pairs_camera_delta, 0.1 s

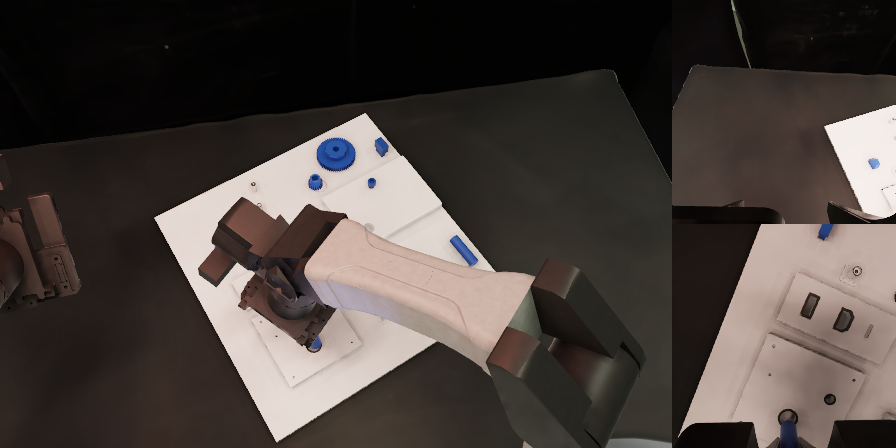R -30 142 778, -16 38 91, 56 -73 40, 13. L -323 50 649, -19 -32 93, 97 -20 12, 72. Camera 809, 0 -49 -87

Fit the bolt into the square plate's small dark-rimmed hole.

R: position x=+0 y=+2 z=+3 rotation rx=+0.1 ry=+0.2 rz=+0.3 grip=-13 | L: position x=+0 y=+0 z=+0 grip=+1
